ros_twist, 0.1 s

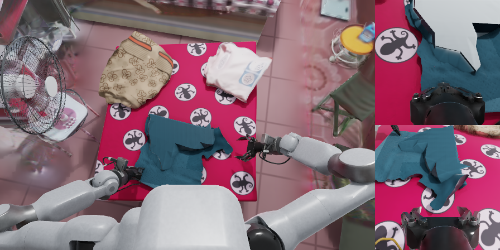R 378 -261 66, 14 63 -76, 98 -22 -1, 87. L 279 194 31, 33 -33 -88, -40 -90 19, 0. Camera 79 -30 1277, 33 1 -94, 1 -100 0

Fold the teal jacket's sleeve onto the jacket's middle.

right_twist: {linear: {x: -0.008, y: -0.008, z: -0.027}, angular: {x: -0.06, y: 0.02, z: 0.05}}
right_gripper: {position: 0.088}
left_twist: {linear: {x: 0.000, y: 0.000, z: 0.000}, angular: {x: 0.00, y: 0.00, z: 0.00}}
left_gripper: {position: 0.000}
